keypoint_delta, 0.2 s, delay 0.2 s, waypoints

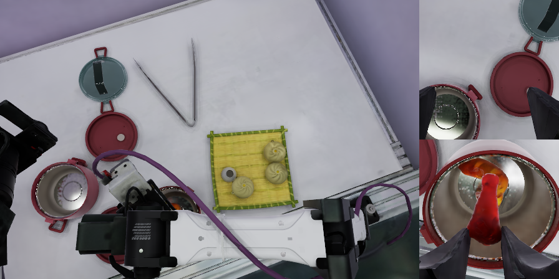R -111 614 -26, -21 94 27, 78 -1 62, 26. L -359 492 120, -43 57 70, 82 -9 57, 82. Camera 755, 0 97 23, 100 0 0

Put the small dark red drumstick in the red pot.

R502556500514500513485500490 L500499501500501499500500498
